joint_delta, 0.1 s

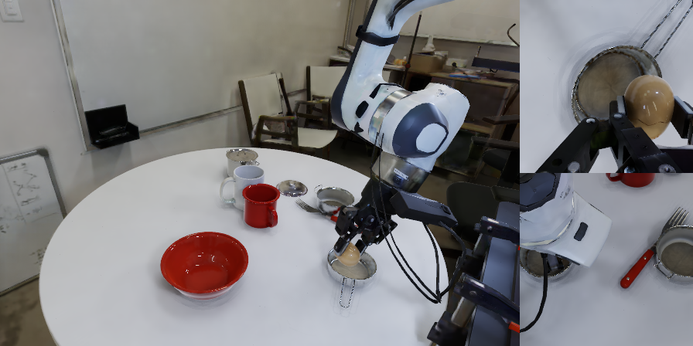R joints 7 36 -5 -138 114 159 -76, 405 21 55, 21 32 -92, 50 78 38, 44. Camera 242 535 491, 54 -70 -47, -78 -63 4

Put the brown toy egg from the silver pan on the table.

R498445505461461515546459
